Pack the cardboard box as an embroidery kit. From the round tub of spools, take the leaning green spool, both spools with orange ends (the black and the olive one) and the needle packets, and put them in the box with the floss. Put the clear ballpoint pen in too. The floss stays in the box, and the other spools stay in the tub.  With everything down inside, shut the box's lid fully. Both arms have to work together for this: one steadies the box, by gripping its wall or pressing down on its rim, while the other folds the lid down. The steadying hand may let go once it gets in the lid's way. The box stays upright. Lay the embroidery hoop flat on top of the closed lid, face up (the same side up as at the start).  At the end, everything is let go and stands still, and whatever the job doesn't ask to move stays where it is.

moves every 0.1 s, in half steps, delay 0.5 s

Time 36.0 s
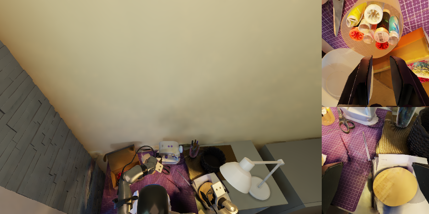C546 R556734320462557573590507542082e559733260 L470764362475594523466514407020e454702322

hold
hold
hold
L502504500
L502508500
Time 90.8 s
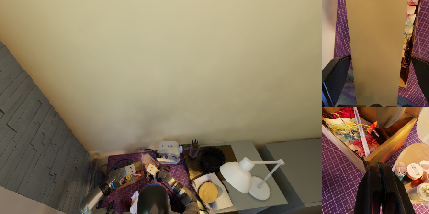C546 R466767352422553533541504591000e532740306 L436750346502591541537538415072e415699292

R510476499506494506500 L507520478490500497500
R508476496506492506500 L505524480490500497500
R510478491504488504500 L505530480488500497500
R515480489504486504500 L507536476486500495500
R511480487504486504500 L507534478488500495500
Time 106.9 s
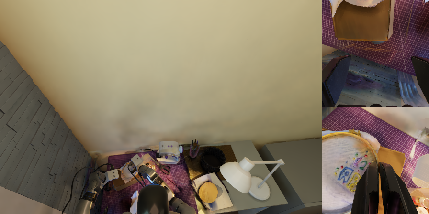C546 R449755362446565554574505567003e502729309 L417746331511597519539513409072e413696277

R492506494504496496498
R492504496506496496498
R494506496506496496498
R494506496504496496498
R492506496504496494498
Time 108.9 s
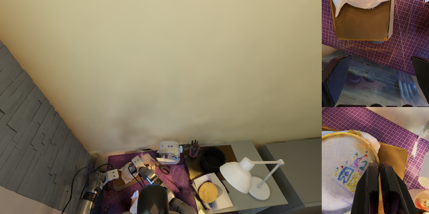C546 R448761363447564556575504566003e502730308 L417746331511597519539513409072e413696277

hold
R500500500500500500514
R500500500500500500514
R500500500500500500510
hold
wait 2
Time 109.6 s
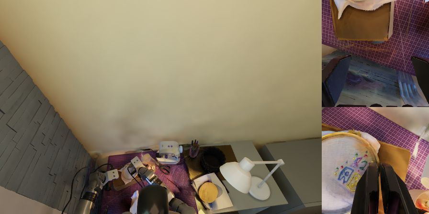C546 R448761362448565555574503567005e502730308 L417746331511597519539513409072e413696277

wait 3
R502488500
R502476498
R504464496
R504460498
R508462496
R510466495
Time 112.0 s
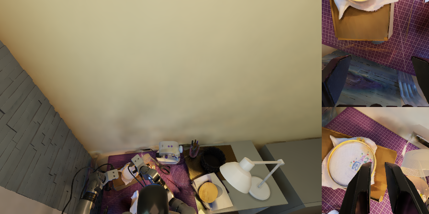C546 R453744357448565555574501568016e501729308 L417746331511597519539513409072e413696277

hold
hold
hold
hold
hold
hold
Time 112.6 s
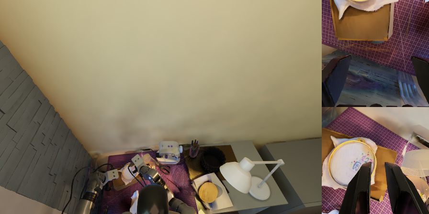C546 R453743356448565555574502568016e501729308 L417746331511597519539513409072e413696277

hold
hold
hold
hold
hold
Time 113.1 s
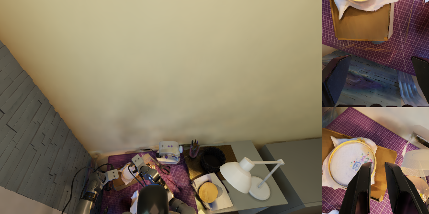C546 R453743356448565555574502567016e501729308 L417746331511597519539513409072e413696277

hold
hold
hold
hold
hold
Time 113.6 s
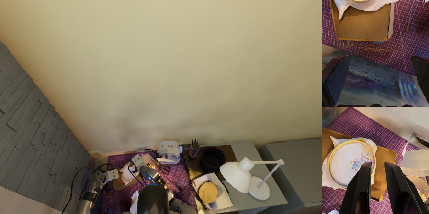C546 R453743357448565555574502567016e502729308 L417746331511597519539513409072e413696277

done
